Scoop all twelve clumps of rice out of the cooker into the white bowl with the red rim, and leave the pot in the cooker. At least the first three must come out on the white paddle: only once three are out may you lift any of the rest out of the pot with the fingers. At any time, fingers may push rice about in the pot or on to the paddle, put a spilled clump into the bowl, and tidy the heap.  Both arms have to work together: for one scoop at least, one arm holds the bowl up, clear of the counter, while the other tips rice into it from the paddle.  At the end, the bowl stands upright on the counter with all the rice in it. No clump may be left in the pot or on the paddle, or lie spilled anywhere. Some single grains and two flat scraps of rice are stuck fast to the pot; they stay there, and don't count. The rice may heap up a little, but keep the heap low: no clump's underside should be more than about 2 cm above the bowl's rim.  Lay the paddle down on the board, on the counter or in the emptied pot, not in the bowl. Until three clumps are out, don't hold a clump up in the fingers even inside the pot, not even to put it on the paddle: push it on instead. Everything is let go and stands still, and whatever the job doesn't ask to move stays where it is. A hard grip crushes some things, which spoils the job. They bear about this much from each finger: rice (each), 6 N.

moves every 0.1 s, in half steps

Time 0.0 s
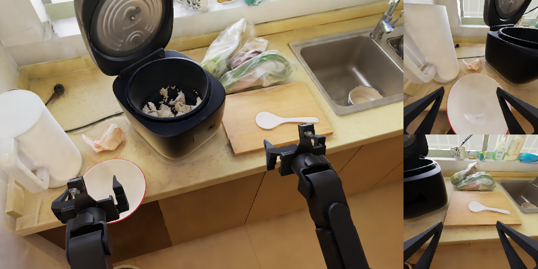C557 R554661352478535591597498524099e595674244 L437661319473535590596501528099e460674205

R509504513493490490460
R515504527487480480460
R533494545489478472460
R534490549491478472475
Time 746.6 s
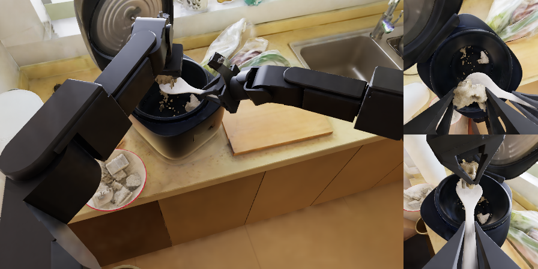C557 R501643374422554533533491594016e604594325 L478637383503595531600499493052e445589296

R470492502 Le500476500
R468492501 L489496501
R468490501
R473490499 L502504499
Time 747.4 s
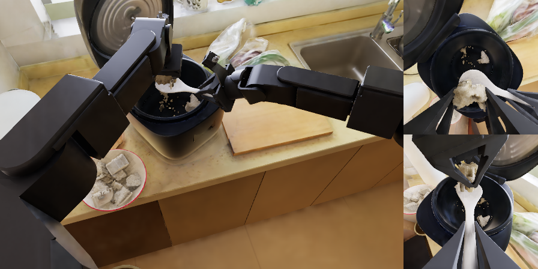C557 R498644375423554533534491594016e601595326 L477637383502595531600501493052e445586296

R481486494
R485492496
R490492497
R498492501
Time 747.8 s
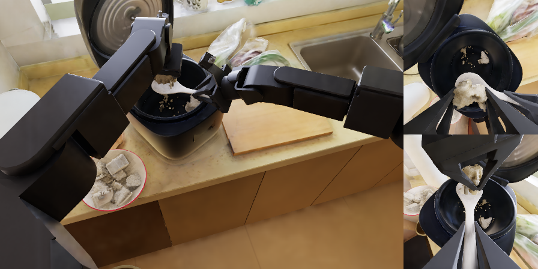C557 R496644374422554532532491594016e600595327 L477637383502595531600501493052e445586296

R499494502
R499494502
R499494502
R499496502
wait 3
L500506500
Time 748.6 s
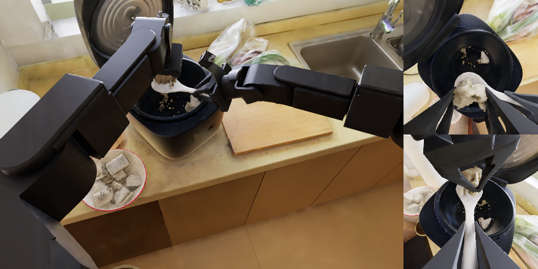C557 R496643375422554532532491594016e600594327 L477637383502595531600500493052e445586296

L502512499
L503514497
L505516497
L507516498
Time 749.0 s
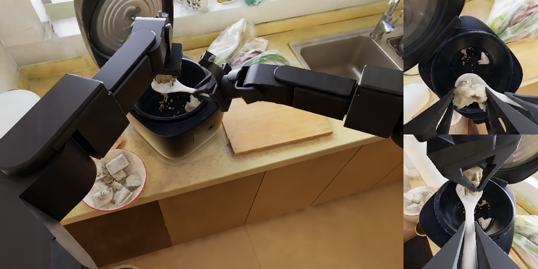C557 R496643375422554532532491594016e600594327 L477637383501595533600501494052e445586296

L506516495
L504516495e502498501
L506514495e502496501
L501510496
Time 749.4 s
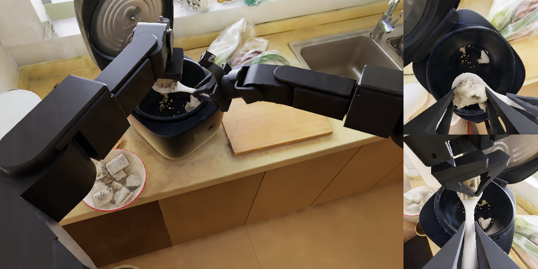C557 R496643375422554532532491594016e600594327 L478640382502595531600500494052e445586297

hold
hold
L504498499
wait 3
L500500500500502500517
L500500500500500500517
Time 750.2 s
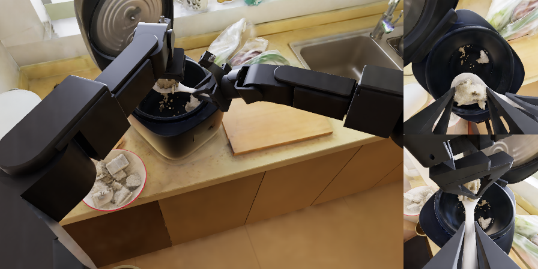C557 R496643375422554532532491594016e600594327 L478640382502595531600500493062e445586297

L498500499500500500511
hold
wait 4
L498486501
L498472501
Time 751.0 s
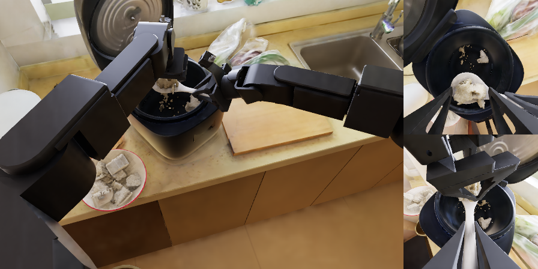C557 R496643375422554532532491594016e600594327 L478639382502595531600500493067e445586297

L494456498506496500500
L493452494511496499500
L490456483517496499500
L488454478525492499500
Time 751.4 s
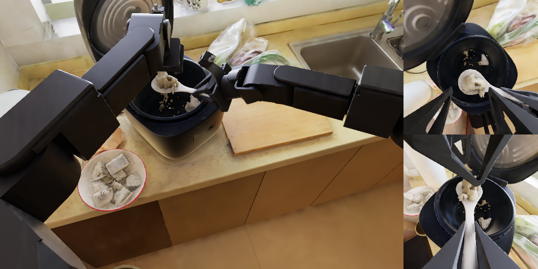C557 R496643375422554532532491594016e600594327 L475630381499592540600501499067e440583294

L497472480515498498500e462490481
L510490488505504497500e486490492
L507498498
L502504499
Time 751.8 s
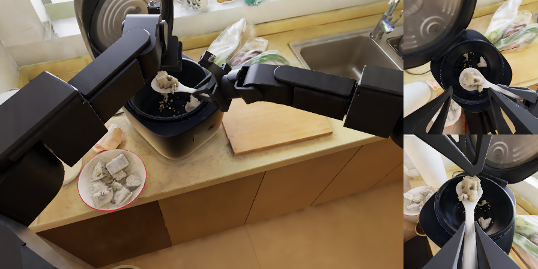C557 R496643375422554532532491594016e600594327 L476626379501589545600499499067e436581292

L501506498
L498506499
L500504500
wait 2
L501494504512498501500
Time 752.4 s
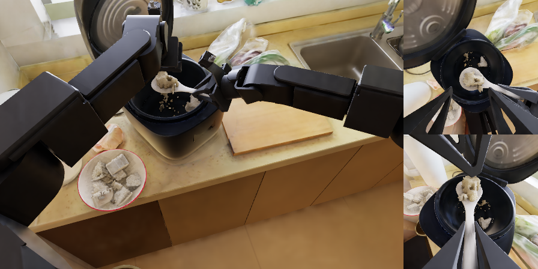C557 R496643375422554532532491594016e600594327 L476626379501589545600500499067e436581292

L499486510525496501500
L505482506527500500500
L503488503527498500500
L503484505528498498500
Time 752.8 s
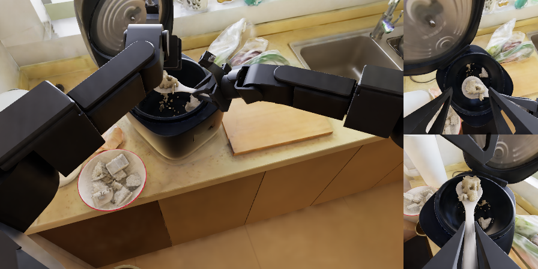C557 R496643375422554532532491594016e600594327 L475622382497577564600502503067e433584291

L507482504528498498500
L504490501516498496500
L506500495
hold
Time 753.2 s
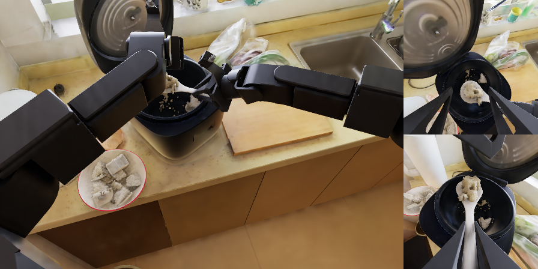C557 R496643375422554532532491594016e600594327 L476621383497570571600501504067e432587290

hold
hold
hold
hold
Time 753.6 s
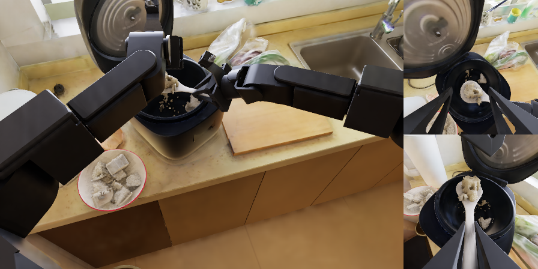C557 R496643375422554532532491594016e600594327 L476620383497570571600501504067e431587290

hold
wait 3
Le501528498
Le505558497
L509508498e511576499
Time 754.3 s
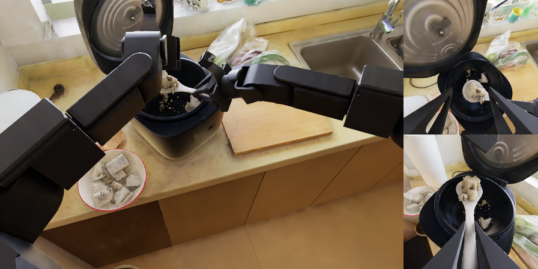C557 R496643375422554532532491594016e600594327 L474620382496570571600501504067e431593289

L508504502e521578500
L518498503e530580503
L508502500e534586499
L490512499e535594494
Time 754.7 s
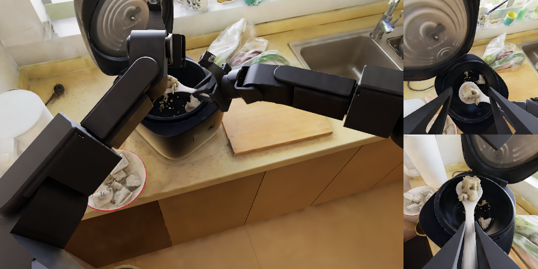C557 R496643375422554532532491594016e600594327 L477619383498569573600501502067e435605289

L484514497494496498500e538594490
L488510497e546590491
L491506495e555586491
L489510495e561584491
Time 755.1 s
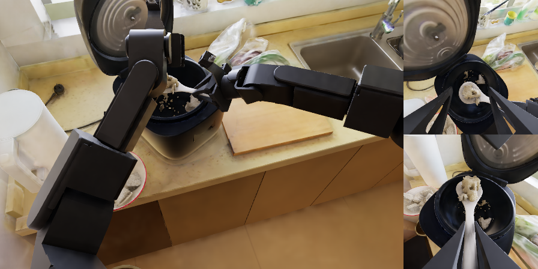C557 R496643375422554532532491594016e600594327 L477618383499569572600500502067e442618288

L487514494496496501500e567582490
L487516496496496501500e574576490
L489514495e560558493
L489514495496496501500
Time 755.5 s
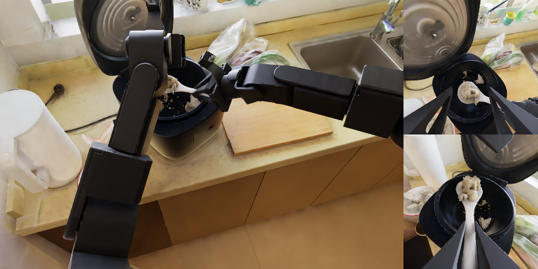C557 R496643375422554532532491594016e600594327 L477619383499569572600499502067e450627288

L483510495496496505500
L488506497
L498506499
L502504499
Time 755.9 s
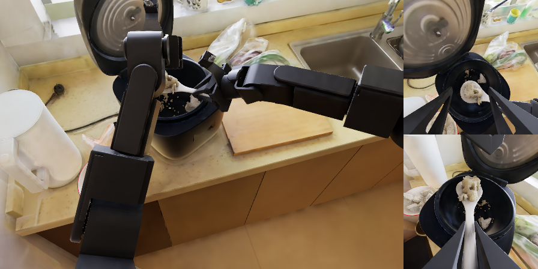C557 R496643375422554532532491594016e600594327 L476620383498570571600500503067e452629287

hold
L496500499
hold
hold
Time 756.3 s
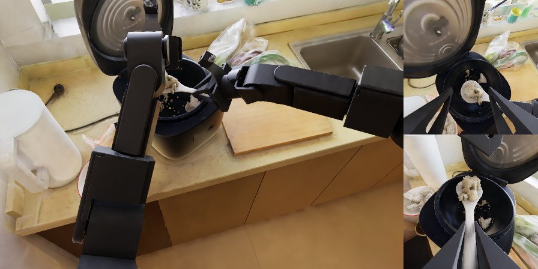C557 R496643375422554532532491594016e600594327 L476620383497570571600500504067e453629287

hold
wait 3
L499500498e499506496
L498506487505502497500e499520487
L495512474506502493500e498540472
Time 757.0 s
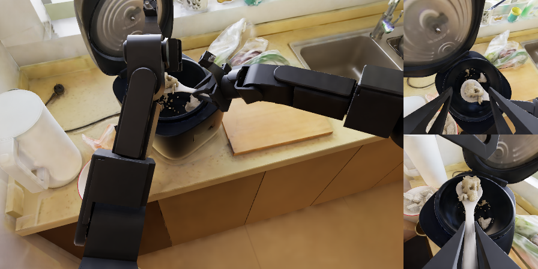C557 R496643375422554532532491594016e600594327 L476622381499570571600499503067e453632285

L488516457511502491500e498558458
L473512442515502490500e493570444
L459510426517500490500e493580429
L438510411519494493500e492584414
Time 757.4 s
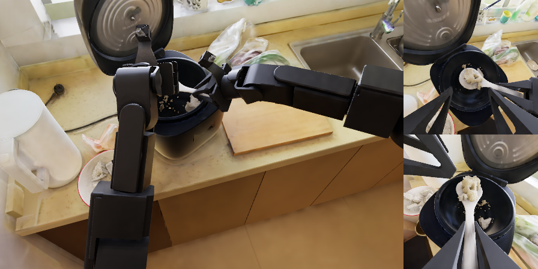C557 R496643375422554532532491594016e600594327 L474627370506564576600491500067e455647274

L426508397523490494500e491584402
L424504382521488498500e494582392
L419500368522486502500e496576384
L421490363523484507500e499566381
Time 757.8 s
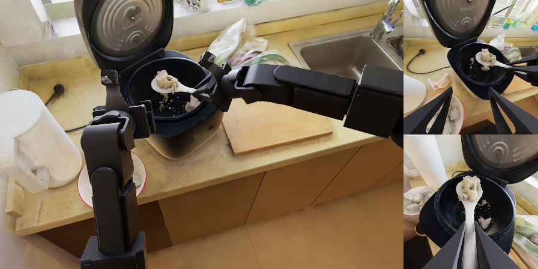C557 R496643375422554532532491594016e600594327 L461631347502555584599488506067e457663253

L425486357522482511500e500556379
L434482360519482514500e500544384
L443476365516482515500e500532392
L456474379514484517500e499522404
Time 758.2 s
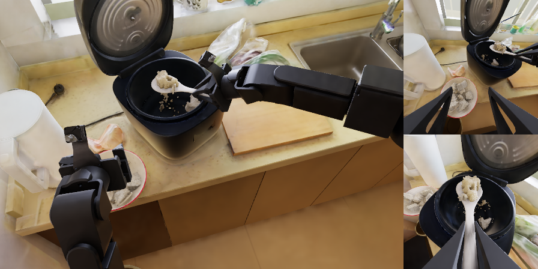C557 R496643375422554532532491594016e600594327 L451631322489546588598493516067e459672232

L465472398511488518500e498514420
L477476422508492515500e494508440
L483478451505494510500e492502464
L490484476504498507500e488500484
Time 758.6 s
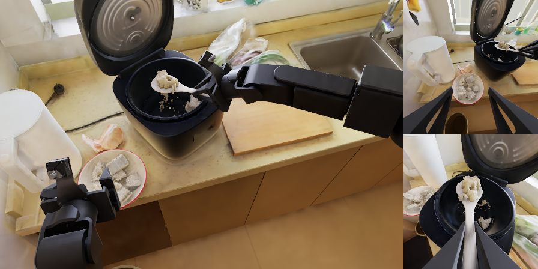C557 R496643375422554532532491594016e600594327 L448628309482542589598498521067e460674222

L492488491502500507500
L493494494
L493494496
L495494496
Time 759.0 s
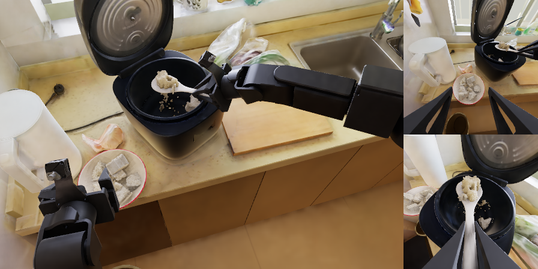C557 R496643375422554532532491594016e600594327 L447628309482541589598498521067e460674221

L495494496
L497494497
L499496498
hold
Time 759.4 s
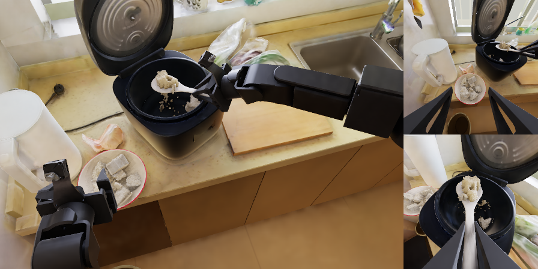C557 R496643375422554532532491594016e600594327 L446627308481541589598500521067e459674219

hold
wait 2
R490500470503502505490 L500534473504496501500
R479500442505506510490 L499568448506494502500
R464502394501500511490 L497604424499490498500
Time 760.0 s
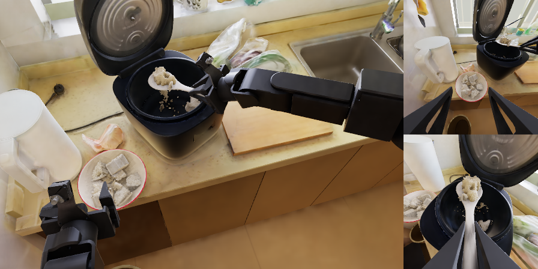C557 R493641371422549539539489592016e600596326 L446635302478536591597501523067e464674205

R467512376498500508490 L496594428502490499500
R467506370498502506490 L497594437504490499500
R460500364498502506490e486558492 L500604444503490497500
R452520357497496503490e467570492 L498622458502490494500
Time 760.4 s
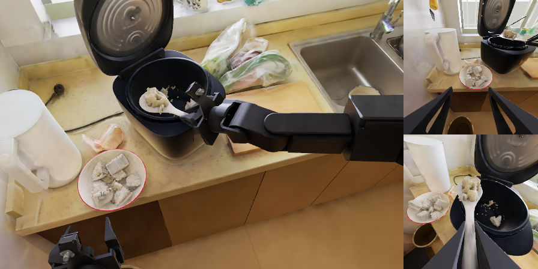C557 R488643352425547546546487588016e599604325 L446649291473526592596503527067e474669178

R443538352494494505490 L493632467502490494500
R458564380494492500490 L494640469500490494500e537472444
R469590399492490498490 L494640469499488496500e524478459
R484608427493494494490 L503600482495494494500
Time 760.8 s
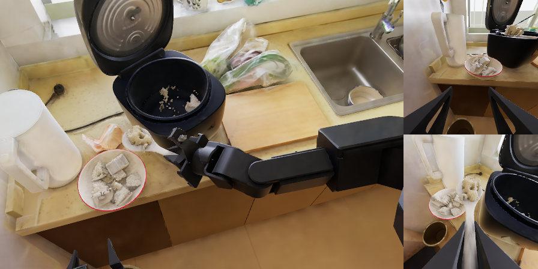C557 R481652334423547544544489589016e590615324 L443667285466519592594502534067e480664166

R486614433492494491490 L510558495492498493500
R490598462488494476490e468542487 L508516502
R495586480482494461490e465514498 L508508502
R492532500480498461490 L510508503e492500500
